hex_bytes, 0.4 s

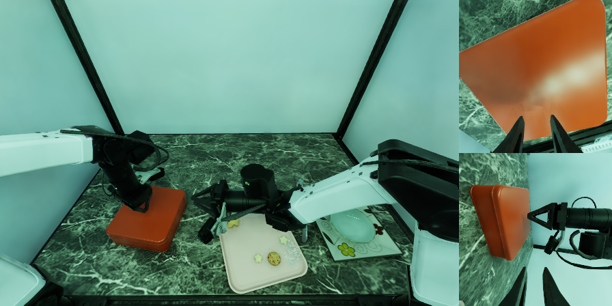R -93 438 313, -96 22 19, -22 -98 3, 20. L -269 483 326, 1 100 3, 87 0 -49, 36. Camera 580, 0 65 76, 100 1 0

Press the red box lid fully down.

7FF83A78282E7F0803CBB7F38028D08048087FF9E4
